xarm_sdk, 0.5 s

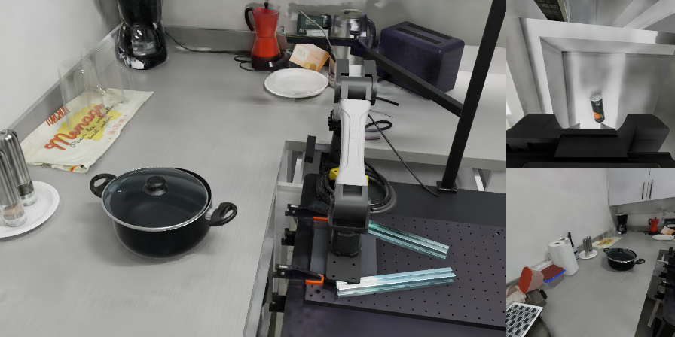R -14 -453 -69, 6 -17 -98, 0 -99 17, 41. Camera 57 845 884, 14 -80 -58, -99 -17 0
arm.set_servo_cartesian([-13.7, -453.0, -69.4, 170.3, -3.3, 0.6])
arm.set_gripper_position(476)

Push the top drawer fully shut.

arm.set_servo_cartesian([1.5, -391.5, -12.2, 191.0, -0.1, -0.2])
arm.set_gripper_position(0)
